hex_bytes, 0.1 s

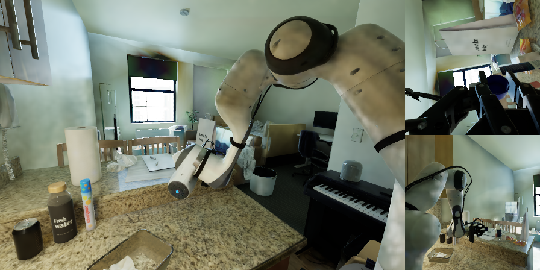R -12 268 799, 17 0 99, -19 98 3, 30. Camera 540, 1 19 98, 100 -3 0

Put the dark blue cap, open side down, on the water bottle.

7517ED8E485D7A09E8FFF
